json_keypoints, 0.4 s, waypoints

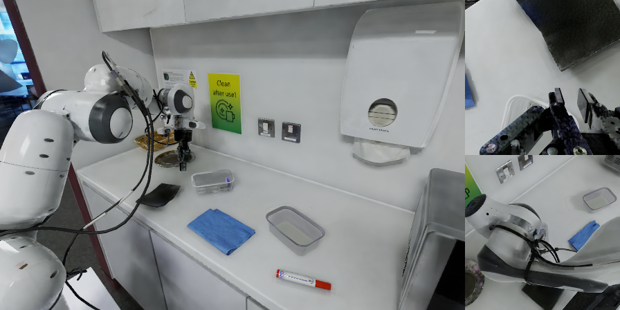R 568 244 94, -28 -19 -94, 32 91 -27, 24. Camera 58 -550 574, 65 64 -42, 69 -73 -4
{"arm": {"points": [602.3, 266.1, 207.4, 561.5, 223.9, 100.4, 575.4, 263.7, 88.4]}}

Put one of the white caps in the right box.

{"arm": {"points": [644.8, 155.6, 196.4, 590.1, 164.9, 87.8, 614.5, 201.4, 87.5]}}
